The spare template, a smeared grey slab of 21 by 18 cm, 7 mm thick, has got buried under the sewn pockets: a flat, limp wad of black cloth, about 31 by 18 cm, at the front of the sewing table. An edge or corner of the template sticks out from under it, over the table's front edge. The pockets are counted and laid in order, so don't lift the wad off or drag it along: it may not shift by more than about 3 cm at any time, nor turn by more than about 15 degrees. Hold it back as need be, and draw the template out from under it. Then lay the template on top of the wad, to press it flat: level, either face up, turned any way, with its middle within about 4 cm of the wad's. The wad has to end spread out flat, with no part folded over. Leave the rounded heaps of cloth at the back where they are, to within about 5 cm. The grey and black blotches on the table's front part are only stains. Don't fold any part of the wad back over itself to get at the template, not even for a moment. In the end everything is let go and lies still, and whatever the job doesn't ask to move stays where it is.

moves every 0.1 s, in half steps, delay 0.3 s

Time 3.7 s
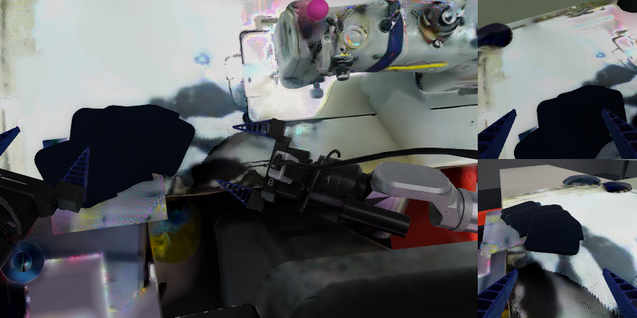C587 R499662252408527527529504596103e625618221 L436629258524561576595500470104e451574149

hold
L496502500500498500500e500500500
L488510497498492498500e504502498
L477520493497482496500e509502495
L465530488497474494500e513504492
L456538483497468492500e517504490
L447546475495460489500e520506488
L442552467495454489500e524506487
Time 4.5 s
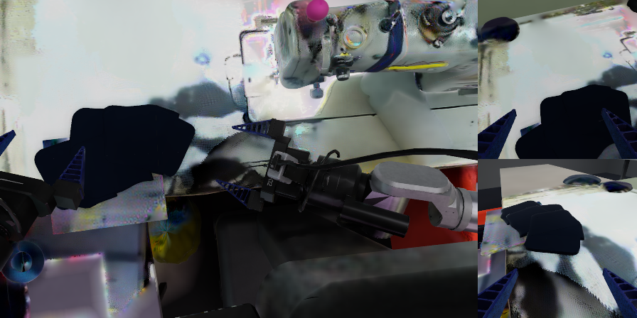C587 R498662252408527527529504596103e625618222 L432632257518561577598498479104e452575148

L441556457497452490500e528506483
L440560448499450488500e532506484
L441562441501446488500e534508484
L448560433505446489500e538506482
L458556427507446489500e540504483
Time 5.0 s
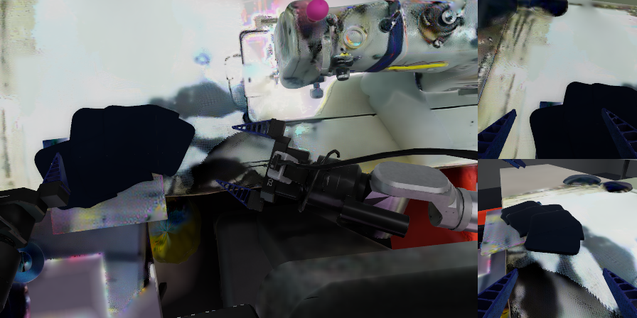C587 R498662252408527527529504596103e625618222 L417644250493563578598489518104e458576145

L465554419509448491500e542504483
L477548421513452492500e542506485
L489544420515452490500e544506487
L503538426519458490500e546504487
L518530434523464491500e544502489
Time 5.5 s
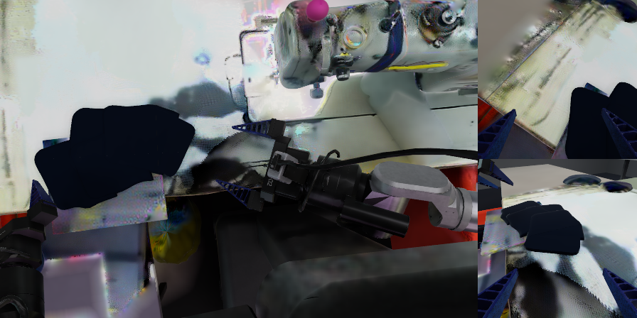C587 R498662252408527527529504596103e625618222 L406656234464560572579478557104e466578141

L531524439523468491500e550504490
L541518446525470491500e547502492
L550510456529476489500e545500493
L561506465530482487500e545500495
L566502474530484487500e543498495
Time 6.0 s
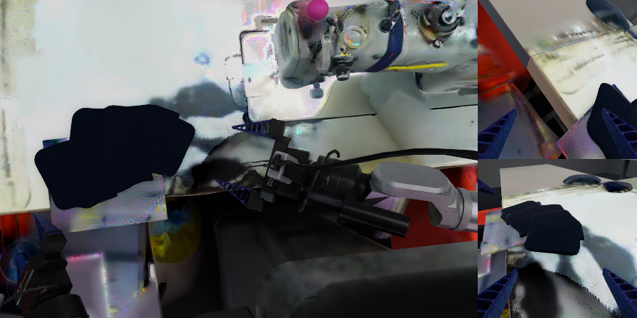C587 R498662252408527527529504596103e625618222 L408664216442548565549457576104e479579138

L571496482532488486500e541498497
L574494489530492485500e538498499
L571490492528494485500e534498498
L569488498526496485500e530498500
L563488499524498487500e528498501
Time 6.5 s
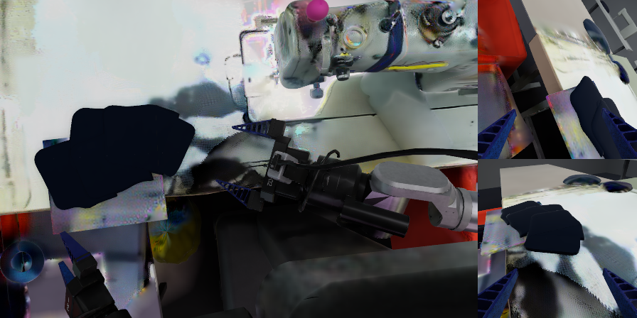C587 R498662252408527527529504596103e625618222 L424664210437536569532431565104e490579137

L554490500522498488500e524500501
L544490499517498490500e518498500
L532492500511500491500e514498500
L518496500507500495500e508498499
L506498499e504500500
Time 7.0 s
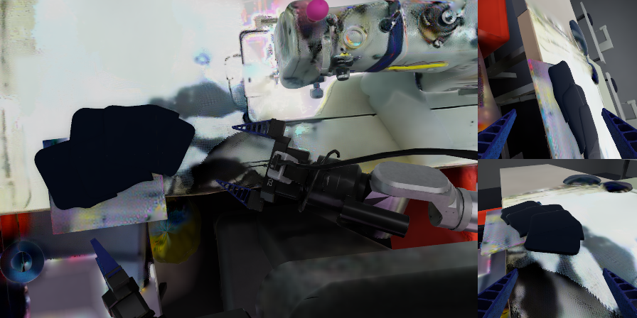C587 R498662252408527527529504596103e625618222 L440660210439527574521415548104e497579137

hold
hold
hold
hold
R489500505500500498485 L510504499502502498493
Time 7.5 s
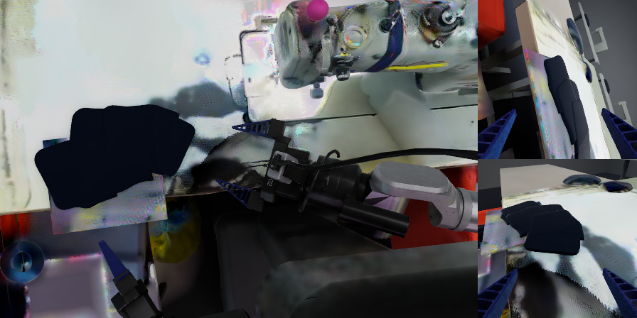C587 R498662252408527527529504596103e625618222 L443659210440525575518412544104e498579137

R477502509499500494485 L518508500506502497493
R471502509497500494491 L522512501507504495500
R473502509499500492500 L522512503507504495500e466508500
R483504506 L514508502e462504499
R481502506498498496484 L520510504505504495492
R477508507497498492484 L522512503507504493492
R471504511499500490492 L524514501509504493495
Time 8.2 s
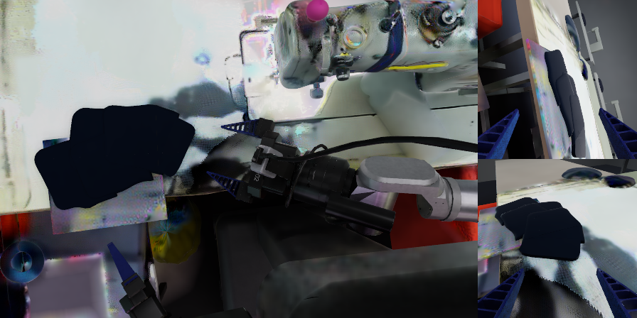C587 R493662255409533527529504596088e620618229 L447661210441523578516409539097e495581138

R475504509499500492500 L522510501507504495500
R477506507499498492483 L522512503507504495491e475516507
R477510509499498490483 L524514503509504495491e473522511
R475508509497500490490 L530516506509504493495
R481506508499500492500 L520512502507502495500
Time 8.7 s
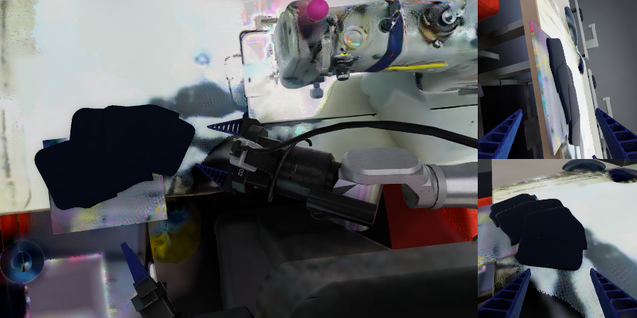C587 R488663256411538526529504596073e614617236 L452663210445521580513407534089e492583139

R483506506499498490486 L520510504507504495489
R485512506497498488486 L523512507509504493489
R481508508499500490492 L525514507509504493494
R485510506499500492500 L520512504507504495500e488522515
R490510503499498492500 L515510506507502495485e488520515
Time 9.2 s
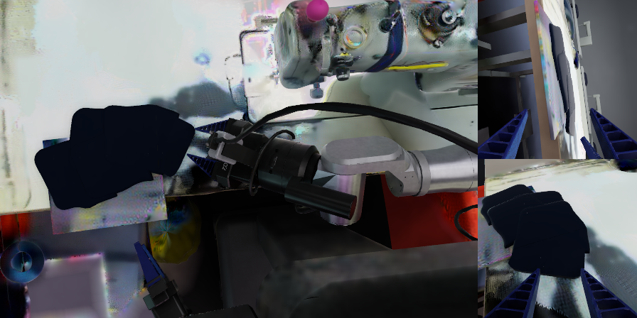C587 R482665258416548524529503596047e606615244 L458666211448517584508404525073e489589142

R493512505499500490500 L517510508507504495485
R494510503499500492500 L515508508509504495492
R494508501499500494500 L513508508506502497500
R496510502499500492500e481486520 L513508508504502497500
R494506501499498494500e481486520 L513506508505502495500
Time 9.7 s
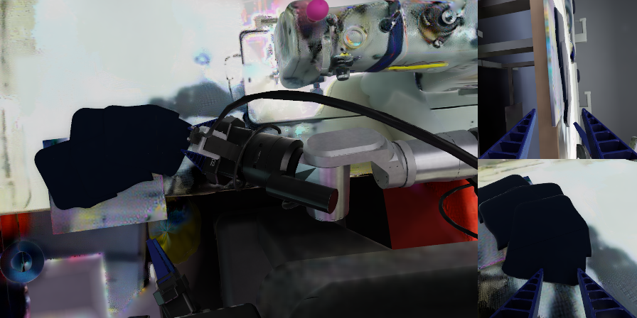C587 R479668260420555523529502596042e599613248 L463669212451514586504402518056e487594145

R498504502 L509506507504502497480
R500506502 L507504509504502497480
R498506500 L505504509504502497489
R500506500 L505502509
R498504498 L507504509504502498500
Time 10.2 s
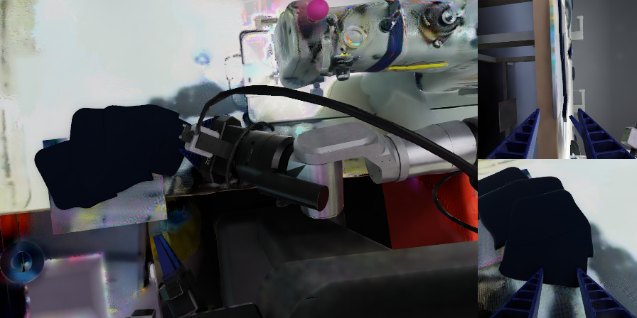C587 R478669260422559522529502596042e596611251 L465670214453512587501401514047e488597147

L507504507
R500504498 L505504507502502498500
R498504498 L503502506502502498500
R500504498 L503502506504502498500
R498502498 L505502507
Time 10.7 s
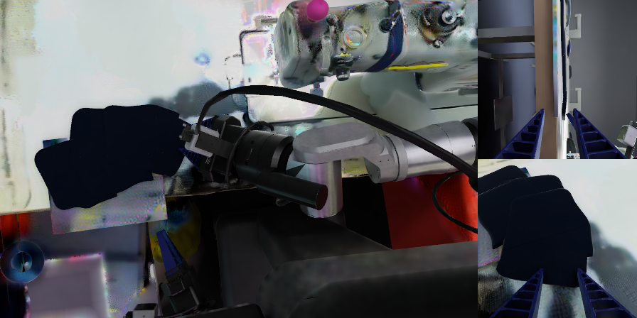C587 R478670260422559522529502596042e596611251 L466671216454509588499401510036e488600149

R500504498 L505504507502500496500
Re495494507 L505502507
R500506500e495494507 L503502504
R500508502
R502508502
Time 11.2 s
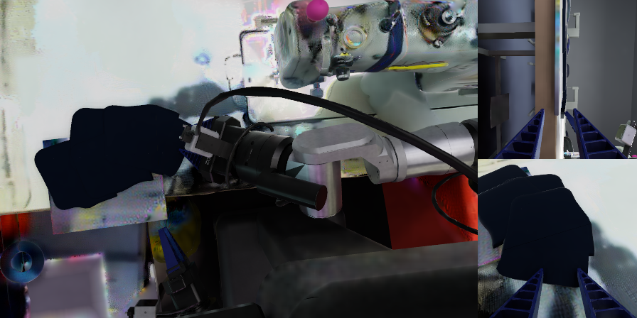C587 R478671260422559522529502596042e595611251 L467672217455508589497400508036e488602151

R502506500
R502506500
R502506500
R502504500
R502504500
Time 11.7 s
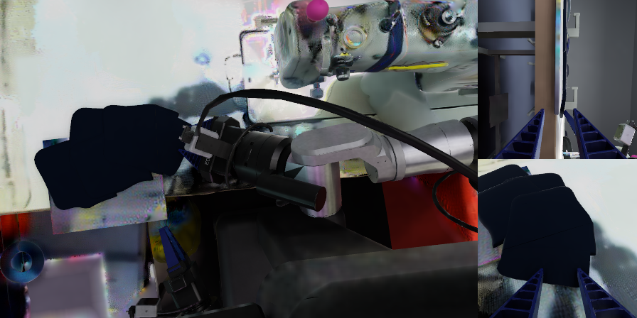C587 R478671260422558522528502596042e595611252 L468672217455508589497400507036e488602151

R502504500
R502504500
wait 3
L495500511504502502494
L489502521508502503494
R502502500 L485500526510500503500
L490500517
L490498515502500500493
R502502500 L490498517502500500493
R502504500 L488498519
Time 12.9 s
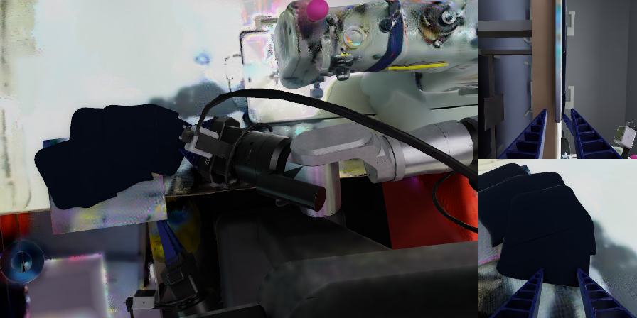C587 R478672260422558522528502596042e595611251 L466672221456504590499400503031e487605155

L488500519
L488498513502500502500
L493496507502500502476
L496498502502500502476
L498498500502500500490
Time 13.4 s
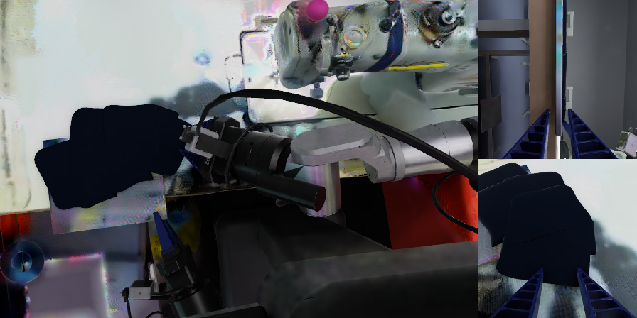C587 R478672260422558522528502596042e595611251 L464673225456503590499400502024e486606156

L498500500500500500494
L498498500500500500494
L498498500500500500494
hold
hold
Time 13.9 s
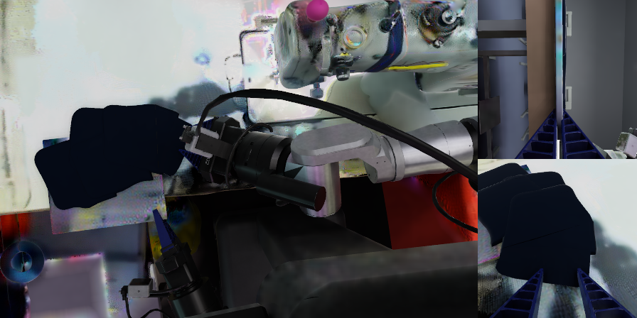C587 R478672260422558522528502596042e595611251 L464672226456501590500400501007e486607157

L499500492
L500500486
L500500484
L502502486
L504502486
L505500493
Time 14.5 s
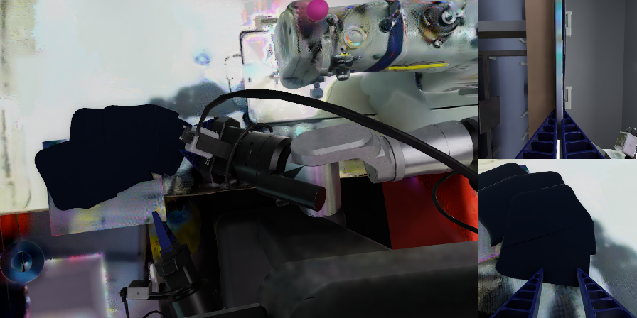C587 R478672260422558522528502596042e595611251 L463672225456501590500400501007e486607156

Re495494509 L505500495
Re495494509 L505500493
L505500491498498498494
L505500491
L505500493
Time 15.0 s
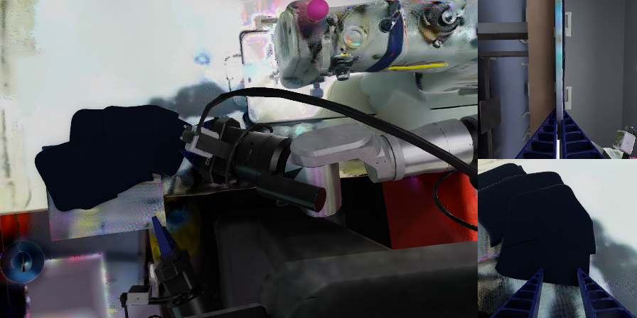C587 R478672260422558522529503596042e595610252 L463672222456501590500400501007e486607156

L503500492
L503500490
L503500490
L505500491
L505498491498500500494
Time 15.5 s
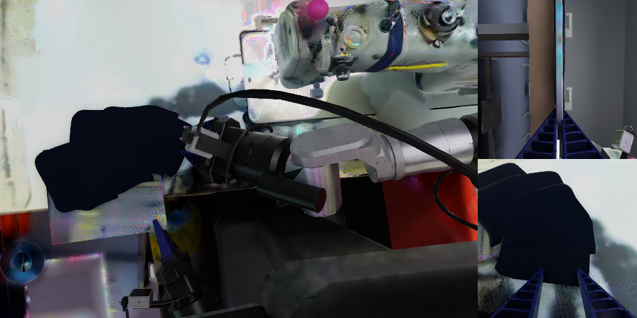C587 R478672260422558522528502596042e595610252 L464672221455502589500400502007e487606155

L505498491
L503500492
L503500494
L502500496
hold
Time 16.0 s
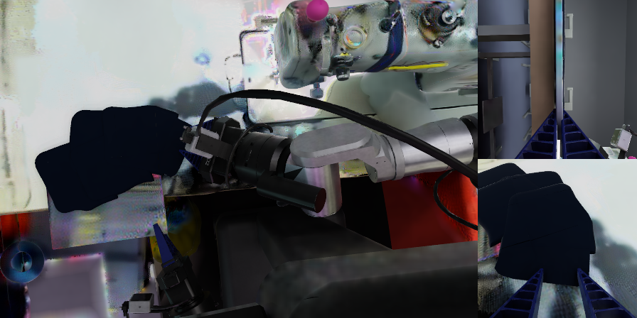C587 R478672260422558522528502596042e595610252 L464671219455503589500400503007e487605154

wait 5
R500502502 L503498488498500500494
L507494477496498500494
R500504502 L505494478
R500504502 L503494478496498500494
L503492476494498499494
L505492472494498501494
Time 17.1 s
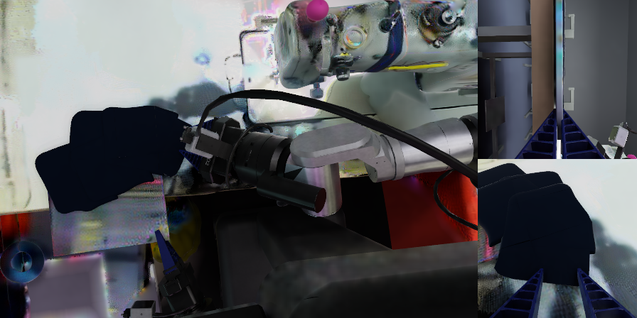C587 R478672260422558522528502596042e595610252 L465671216455504589499400504007e488603152

L505494474496498502494
L501492476496498500494
L499492474496498500494
L497492473494498499494
L497492473494496499494
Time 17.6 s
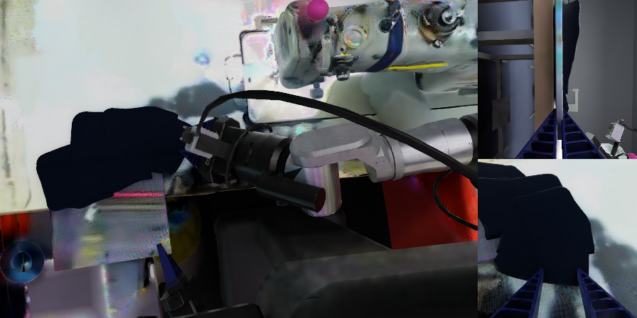C587 R478673260422558522528502596042e595610252 L466669209453508588499400509007e489599149

L495492477e514484488
L495492477496498502494
L491492475
L491492473496496500494
L489490475496496500494
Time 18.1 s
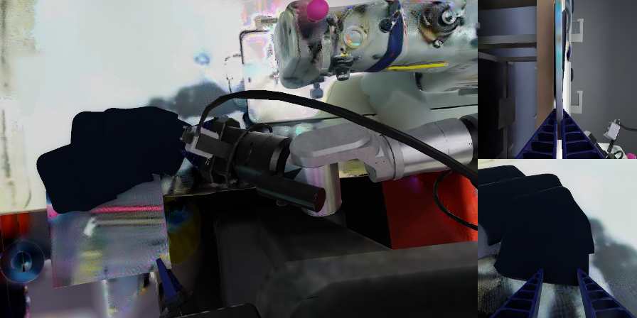C587 R478673260422558522528502596042e595610252 L466667202452512587497401513007e490594145

L491492477
L494492479496498502494
L494490479
L496490481496498502494
L496490485
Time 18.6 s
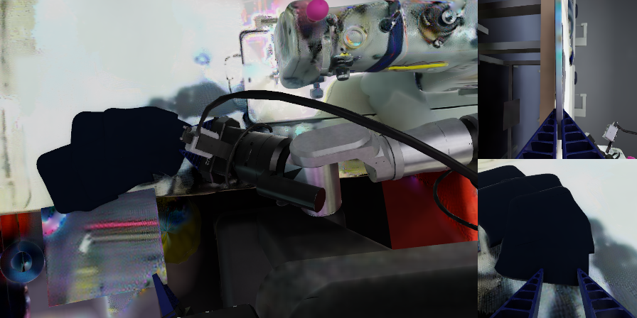C587 R478673260422558522528502596042e595610252 L464666196450516585496401516007e490590142

L496492485
Re495494507 L495492487498498500494
Re495494507 L495492487e511486493
L497492492
L495492495
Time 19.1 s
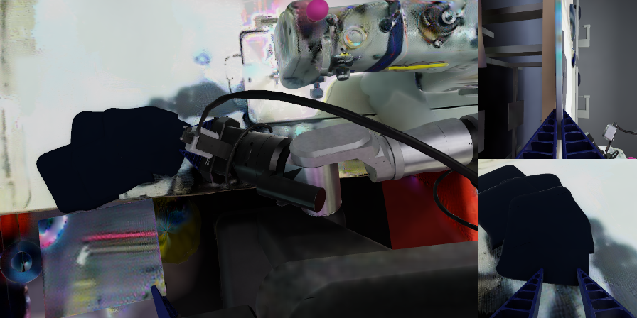C587 R478673260422558522528502596042e595610252 L464664191449518584496402519007e491587141

L498490498
L498488500
L498488500
L498488500
L498490500
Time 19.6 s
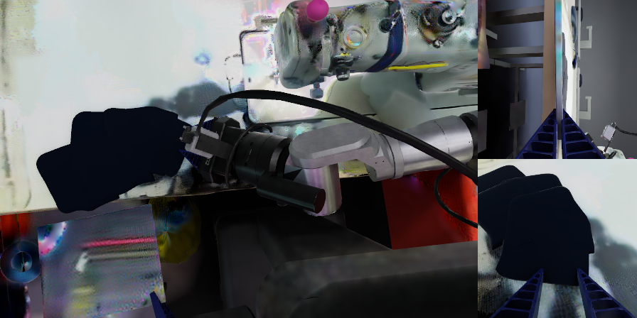C587 R478673260422558522528502596042e594609253 L464662189449520583495402520007e492585139

L500490500
L500490502
L498492502
L498492500
L498492500
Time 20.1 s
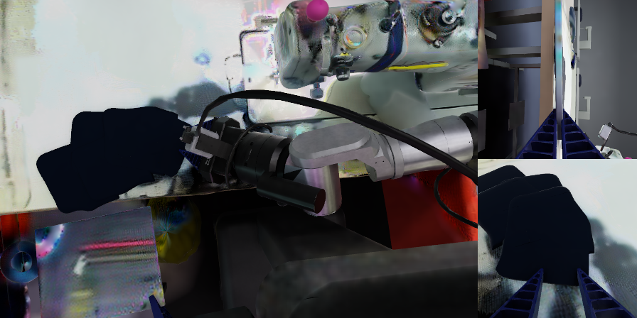C587 R478673260422558522528502596042e594609253 L464660188449520583495402520007e492583138

L500490500
L500490502500500502494e511488495
L498490500e511488495
L494492499
L498494502
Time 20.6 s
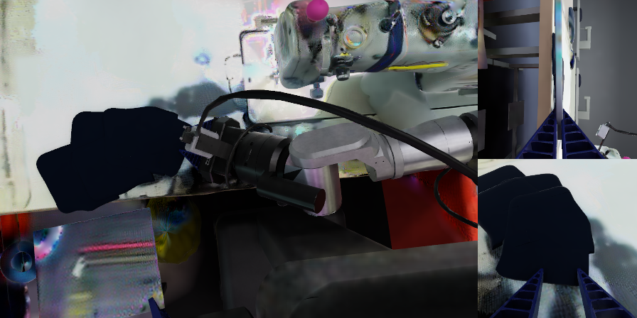C587 R478673260422558522528502596042e594609253 L464659188449520584495402521007e492581138

L498496504
hold
hold
L498498502
hold
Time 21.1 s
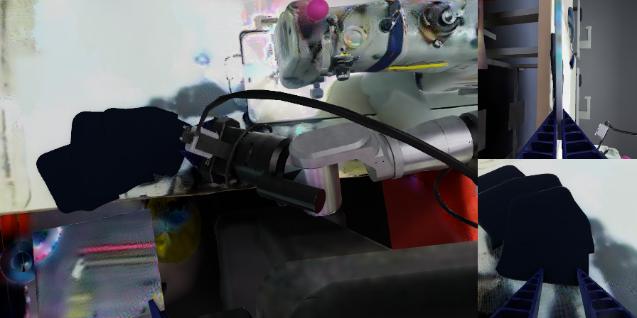C587 R478673260422558522528502596042e594609253 L464658187449520583495402521007e493580137

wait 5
R502494500 L499502512500504500494
R504486500 L497502524502510500494
R504480500 L496502532502512500494
R500476498 L496504530502512500494
R496470498 L496504530502512500494
R494468497 L496504530502512500494
R492472499 L498502520502506500494
R496474498501498506500 L498504518504506498494
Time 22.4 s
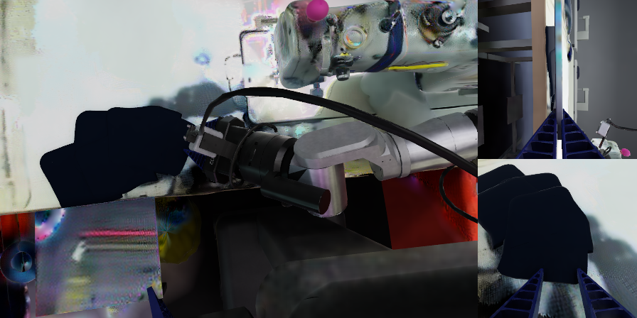C587 R481671260423560522529502596042e596608254 L464658194455518588498402519007e490581138

R504472497503498508500 L497508524504510498494
R507470493503498508500 L496508530504512498494
R505470491501498508500 L497508528504512498494
R507470493501498508500 L497508528506512501494
R507472493501498508500 L497506528506510501494e495520511
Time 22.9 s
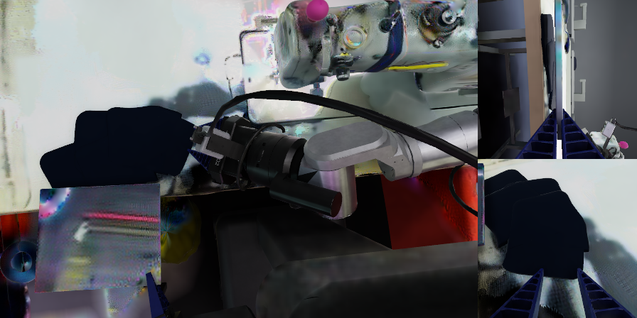C587 R483668259422558522528501596042e599608255 L463659200463515592499401516007e485584139

R507470491503498508500 L497506528504510498494e495518509
R507470491503498508500 L495508526504508498494
R509472491501498508500 L497510528506510499494
R509472493501498508500 L497508528506512499494
R507470491501498508500 L497508528504512498494
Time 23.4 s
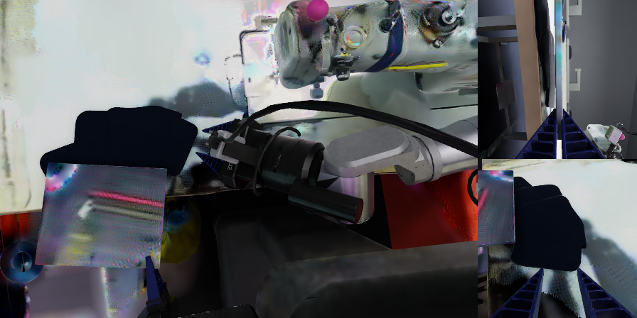C587 R487664258419555523528501596042e606608254 L463661207472511595500401512007e482588142

R507470491503498508500 L497508526504510498494
R507470493503498508500 L499508526504510498494
R509472491501498508500 L499508526504512498494
R507472491501498508500 L497506528504512498494
R507472493501498508500 L497506526502512498494e492516513
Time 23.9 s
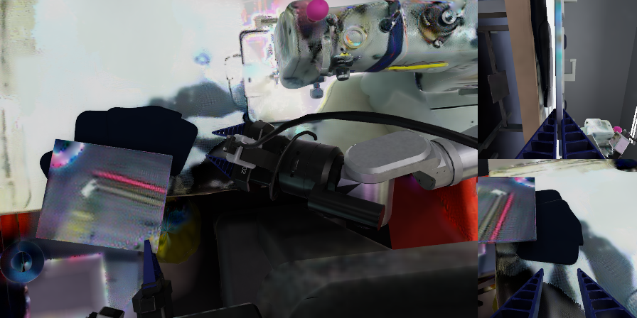C587 R492660257417551523527500596042e612608253 L462663214481507598501400507007e477594146

R507472493503498508500 L499506524502510498494e497514512
R505474495503498508500 L493508521502506500494
R503476492501498506500 L498506518502506500494
R497480496 L498504516502506500494
R492484499 L498502514500506498494
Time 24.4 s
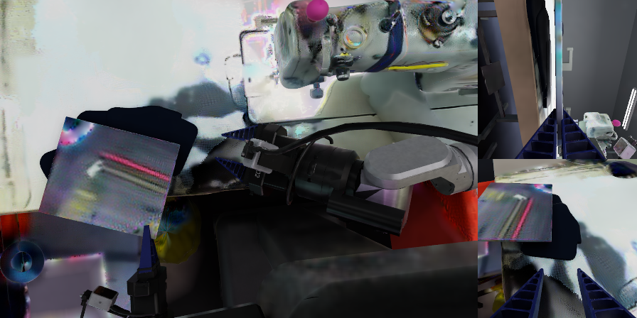C587 R496657255415548523526500596042e618608251 L461665220490504599500400504007e474598150

R492486501 L498502516500508498494
R492486499 L498504514500506500494
R492486499 L499504512500506500494
R492486499 L499504510
R492488501 L499502510498504500494
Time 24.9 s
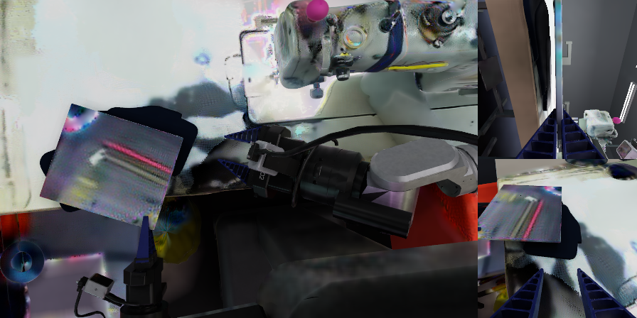C587 R497656255415547523526500597042e620608251 L461665225496502600500400502007e471600153

R494490501 L501502508
R498494500 L499502508500504498494e504504502
L499504506
L495500507500502500494
L500502504
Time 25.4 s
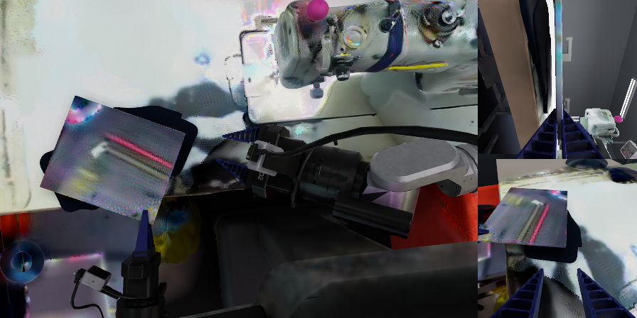C587 R496654255414546523526500597042e619608251 L461666227499503600500400503007e470600154

L498506502
L500508500
L502508500
L502508500
L500508500
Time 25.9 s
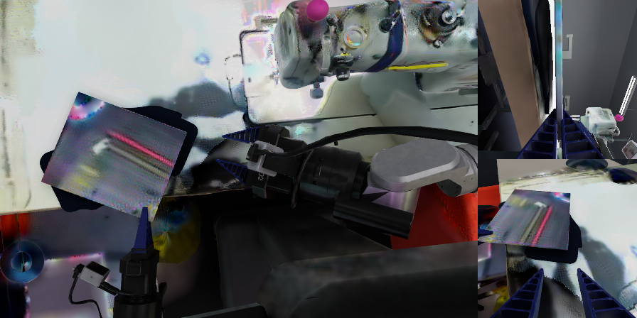C587 R496654254414546523526500597042e619608251 L460667228501503600501400503007e470601155

L502508500
L502506500
L502504500
hold
hold
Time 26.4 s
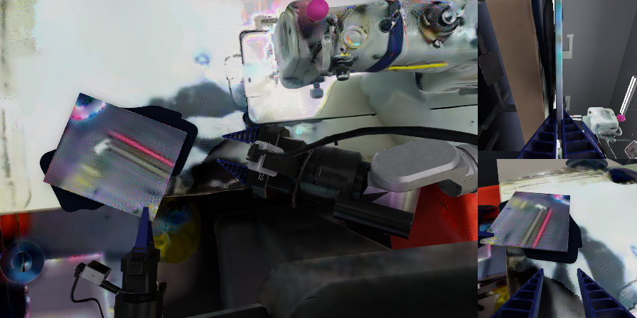C587 R496654254414546523526500597042e619608251 L460669228501503600501400503007e470603157

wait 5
L500500500500500500526
L500500500500500500526
L500500500500500500519
hold
hold
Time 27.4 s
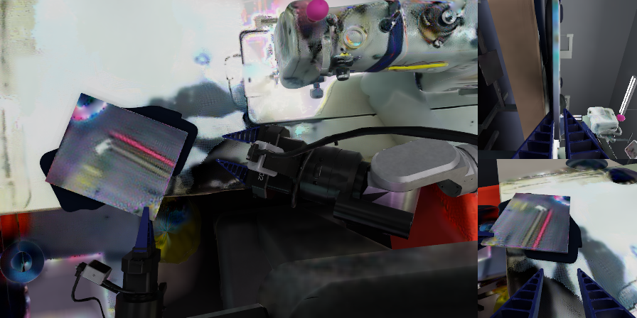C587 R496654254414546523526500597042e619608251 L461669228501503600500400503021e470604157

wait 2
L499500488498498500500
L499500476496496502500
L498500468494496501500
L497500475494498499500
L497500475494498501512
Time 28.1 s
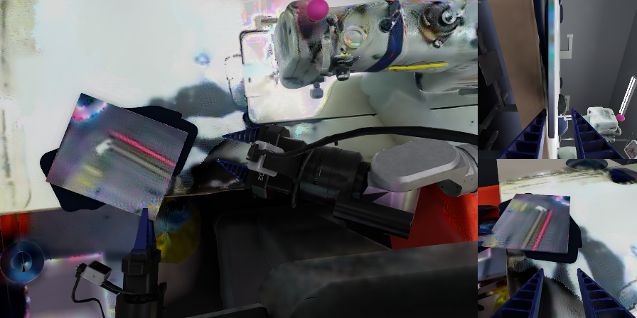C587 R496654254414546523526500597042e619608251 L461669227501503600500400503032e470603157

L497498471492498501512
L498498468492496501507
L498496469492498501500
L497490475492498501511
L497482477492498501510
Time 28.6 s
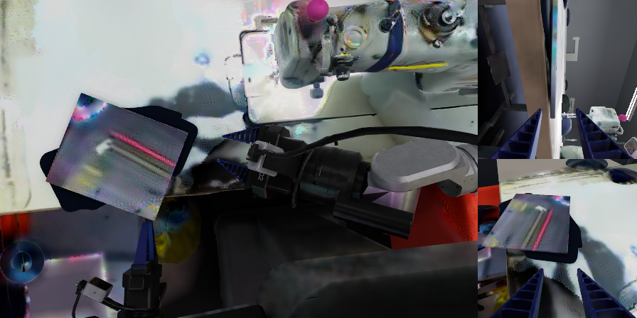C587 R496654254414546523526500597042e619608251 L461668220498509600500400509043e471599152

L497478477492496501506
L496478479492498501500
L498474486494498501506
L497472492494498501506e511458475
L499472492494498499500e513458475
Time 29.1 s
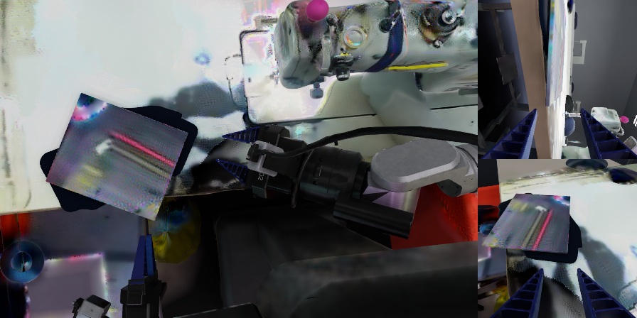C587 R496654254414546523526500597042e619608251 L461665215496516599499401516054e472590145

L497470492494498499500
L499470492494498501500
L497480494
L498492496
hold
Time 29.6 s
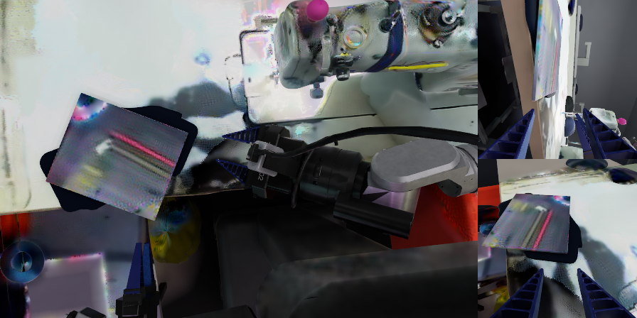C587 R496654254414546523526500597042e619608251 L461658213495521598499402521059e474580140

hold
L496502498
L496502498
hold
hold
hold
